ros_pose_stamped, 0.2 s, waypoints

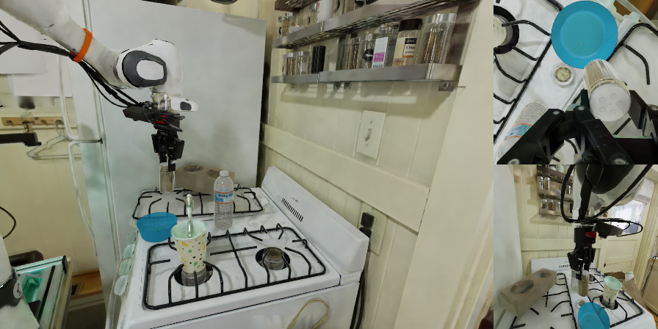R 386 223 237, -5 -2 -100, -36 93 0, 42. Camera 254 -528 482, 46 84 -30, 88 -46 5
pose: {position: {x: 0.3857, y: 0.2229, z: 0.2370}, orientation: {x: 0.183, y: -0.983, z: 0.004, w: 0.024}}
gripper: {position: 0.0423}

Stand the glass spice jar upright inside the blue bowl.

pose: {position: {x: 0.3445, y: 0.1939, z: 0.1948}, orientation: {x: 0.118, y: -0.993, z: 0.000, w: 0.001}}
gripper: {position: 0.0015}
